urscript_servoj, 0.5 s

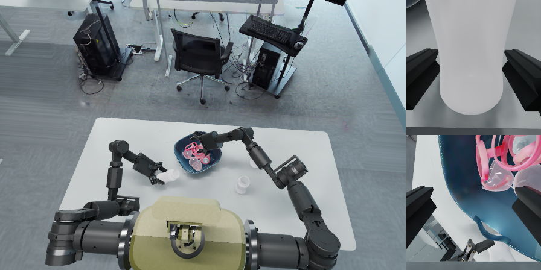R joints -31 91 41 -46 67 60 69, 566 45 143, 21 63 -75, -59 -52 -61, 75. L joints -109 -99 91 -96 -35 116 72, 382 206 68, -12 -63 -76, -99 7 10, 63. Camera -80 -42 1289, 53 3 -85, 7 -100 1
servoj([-0.5484, 1.5935, 0.7132, -0.7954, 1.1738, 1.0516, 1.1991]) # right
rq_move(8) # right
servoj([-1.9045, -1.7306, 1.5820, -1.6733, -0.6154, 2.0209, 1.2646]) # left
rq_move(48) # left

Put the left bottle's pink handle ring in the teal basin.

servoj([-0.5598, 1.2648, 0.7339, -1.1893, 1.3473, 1.1990, 1.1886]) # right
rq_move(0) # right
rq_move(181) # left
